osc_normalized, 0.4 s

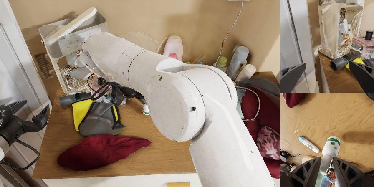R 492 -54 82, 4 -50 -86, 76 57 -30, 21. L 461 313 100, 93 -24 -28, -25 -97 -1, 90. Camera 31 -14 661, 65 -2 -76, -2 -100 1

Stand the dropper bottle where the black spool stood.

[0.006, 0.003, -0.056, -0.029, 0.021, 0.046, 1.00, 0.000, 0.000, 0.000, 0.000, 0.000, 0.000, -1.00]
